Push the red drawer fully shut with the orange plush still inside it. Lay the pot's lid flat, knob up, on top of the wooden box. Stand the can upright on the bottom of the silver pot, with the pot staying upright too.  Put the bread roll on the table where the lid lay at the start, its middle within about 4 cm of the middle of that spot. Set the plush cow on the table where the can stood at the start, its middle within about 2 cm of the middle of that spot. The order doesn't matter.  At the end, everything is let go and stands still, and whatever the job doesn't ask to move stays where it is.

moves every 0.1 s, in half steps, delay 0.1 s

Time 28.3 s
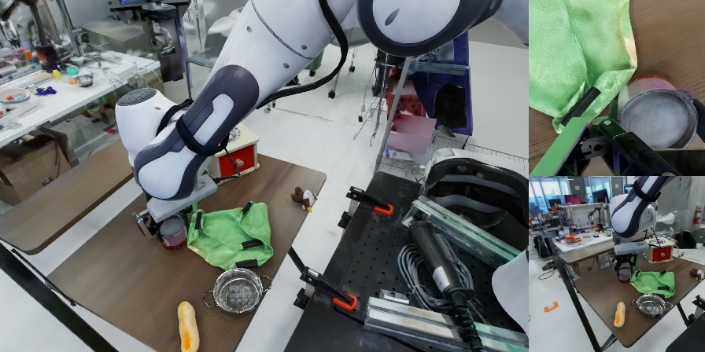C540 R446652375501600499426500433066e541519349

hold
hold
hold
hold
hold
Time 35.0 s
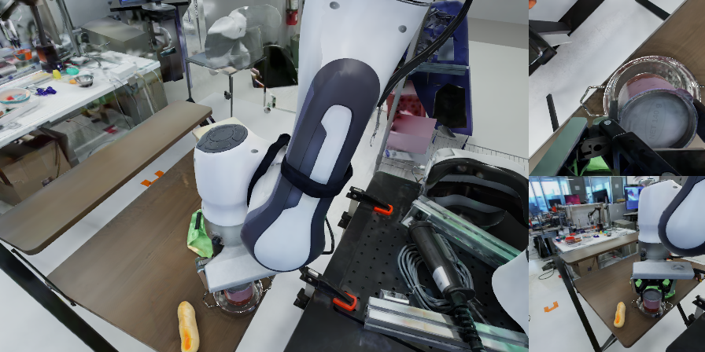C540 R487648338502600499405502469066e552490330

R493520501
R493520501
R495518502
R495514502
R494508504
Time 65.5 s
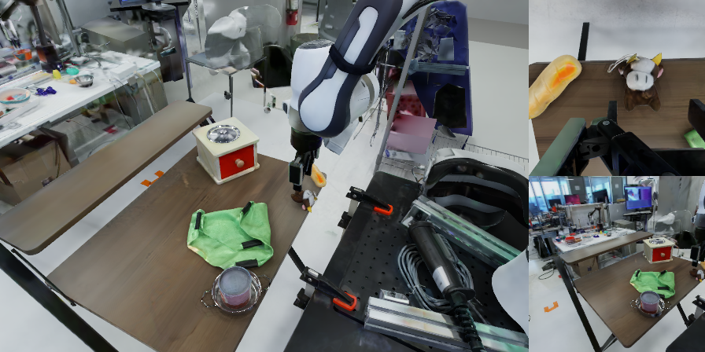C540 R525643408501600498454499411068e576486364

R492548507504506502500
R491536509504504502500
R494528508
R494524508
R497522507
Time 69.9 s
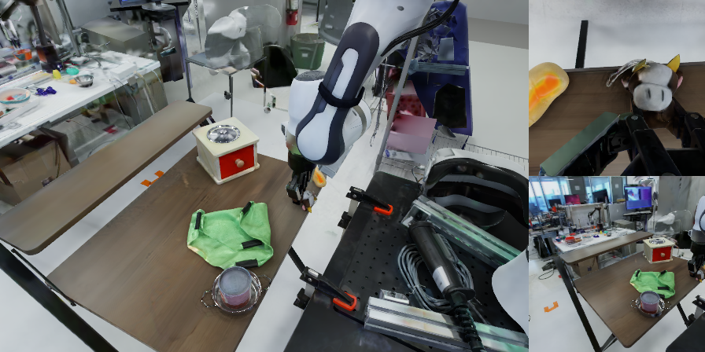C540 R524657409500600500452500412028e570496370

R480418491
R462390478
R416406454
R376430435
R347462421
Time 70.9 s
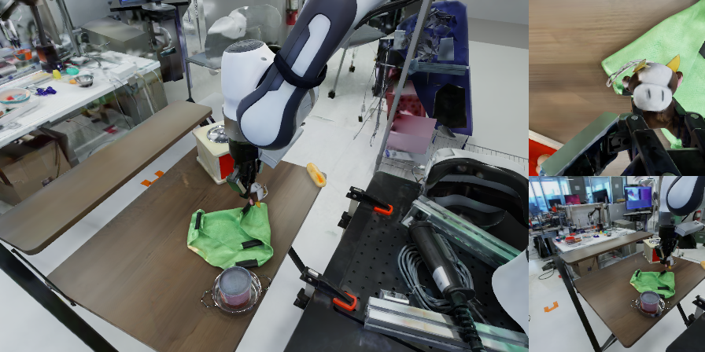C540 R487636393499600503453502412028e562490354

R319524443493504497490
R315526441493504497490
R322534442493504497490
R327544445493504497490
R369576460495504497490
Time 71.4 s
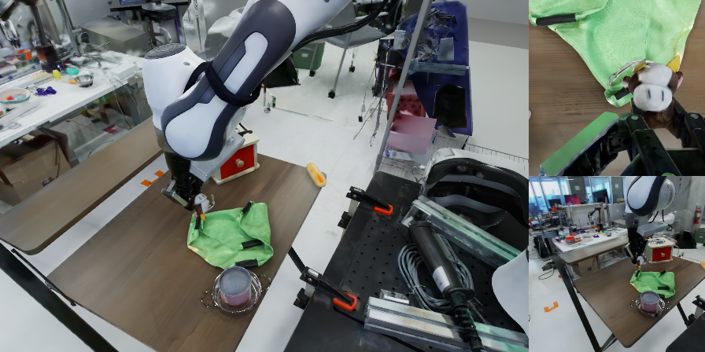C540 R456635382499600503453502412028e550502349

R406602475495504497490
R449614491495504497490
R474614503493504497490
R485594508495504497490
R486576507
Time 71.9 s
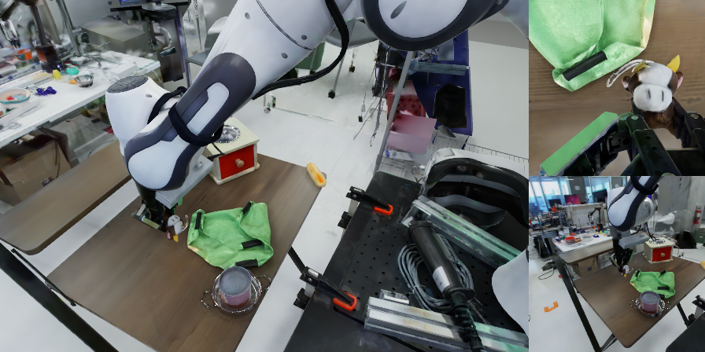C540 R443647377500600502453502412028e541518348

R486558502
R487546498
R490540498
R491536496
R493532497
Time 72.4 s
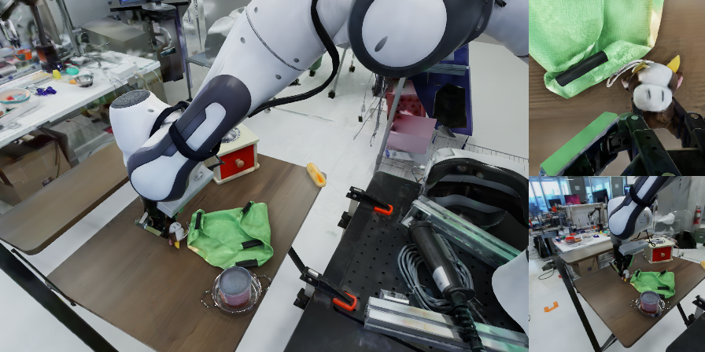C540 R442653378500600502452502412028e539524348

R494530495
R494528495
R494526495
R495524496
R496518498
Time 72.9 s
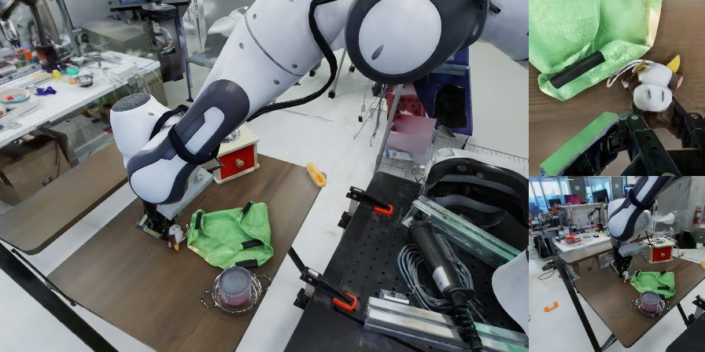C540 R442655377500600501451501413028e539526348

R498510499
hold
R500496500
R502494501
R504496500
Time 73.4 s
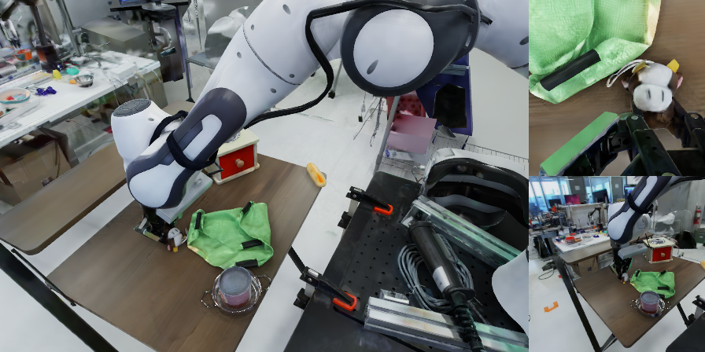C540 R441657377500600500451500413028e538529348

R507498499
R507498499
R507498499
R505498498
R505498498
R503496499
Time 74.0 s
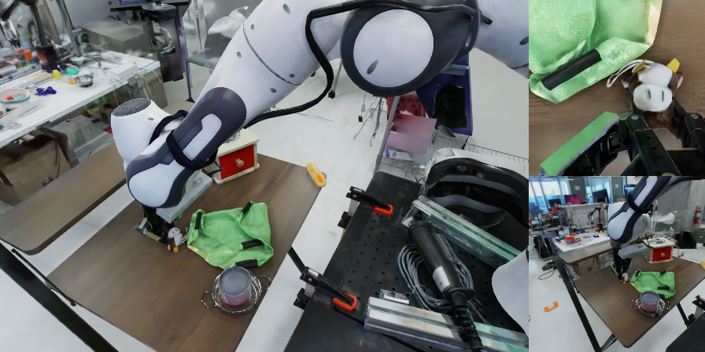C540 R441657377500600500452500413028e538529348

R503496499
R503496499
R503496499
R503496499
R503496499
R503496499
R503496499
R503498499
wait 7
R499498502500500500536
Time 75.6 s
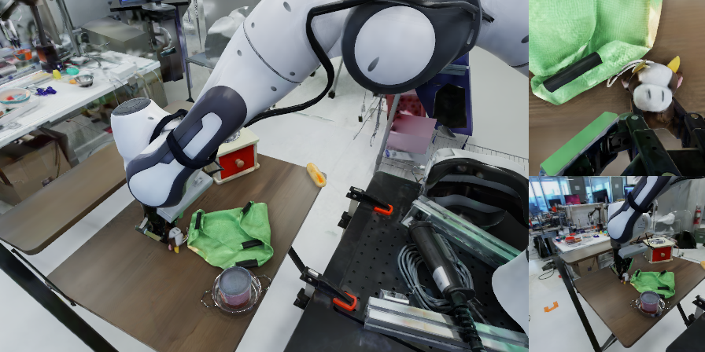C540 R442657377500600500452500413028e538528348

R499498502500500500536
R499482502500500500536
R500468500500500500527
R503438499500500500519
R509412495500500500510
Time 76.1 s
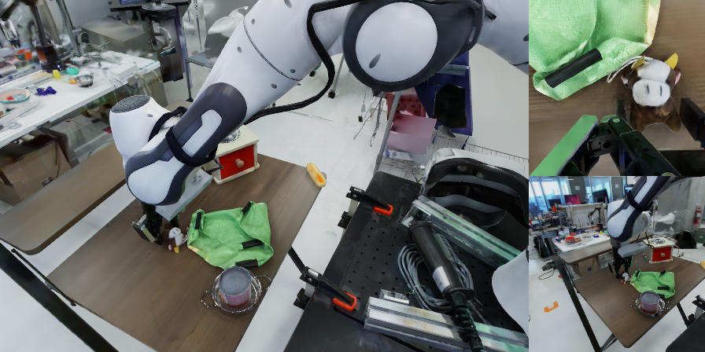C540 R441655377500600500452500412058e539526348

R521386488
R534370480
R542382476
R546398473
R537438478
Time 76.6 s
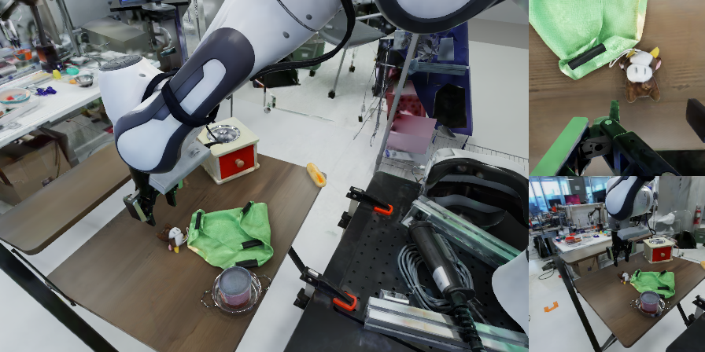C540 R443635377499600501452500412065e543512346

R526470482
R515494487
R506504492
R498506495
R493502497
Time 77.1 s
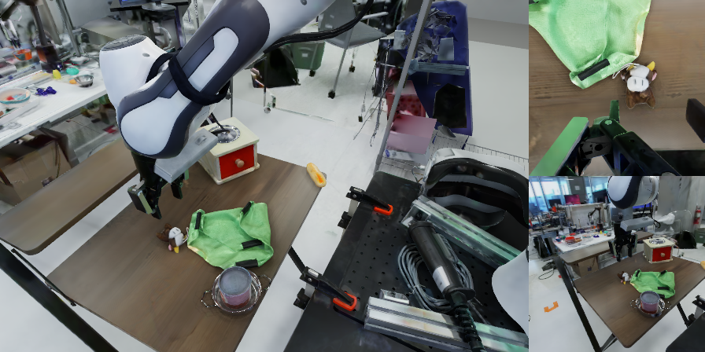C540 R448629374501600500452501412065e546504345

R490500498
R490500498
R492500498
R491500500
R492500503
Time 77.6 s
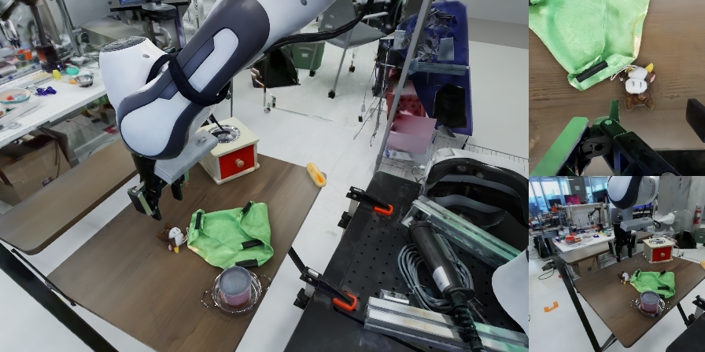C540 R448629374501600500452500412065e546504345

R494500504
R496502503
R496502503
hold
hold
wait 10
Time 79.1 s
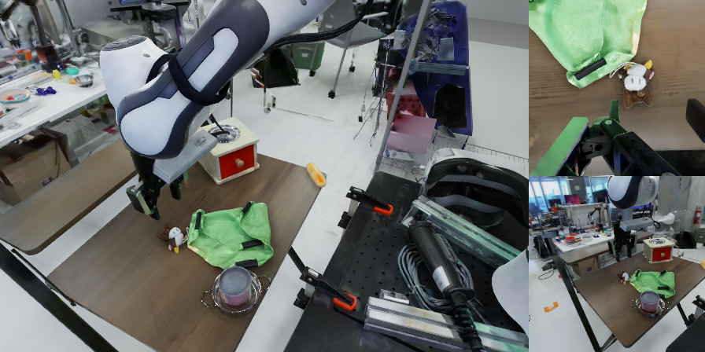C540 R447629374500600500451500413065e546504345

hold
hold
hold
hold
hold
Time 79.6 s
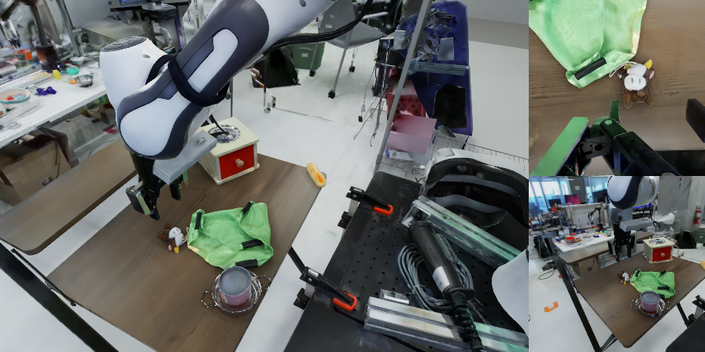C540 R447630374500600500451500413065e546504345

hold
hold
hold
hold
hold
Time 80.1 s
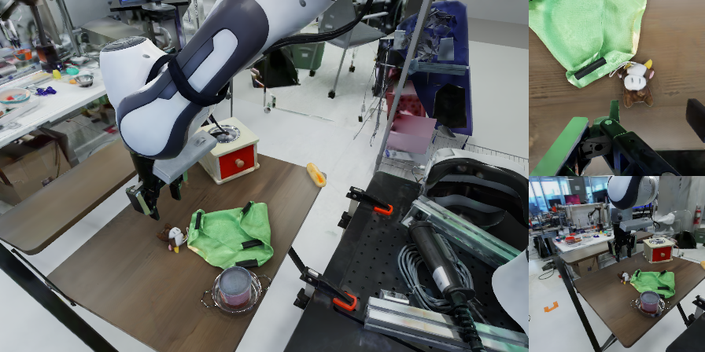C540 R447630374500600500451500413065e546504345

done
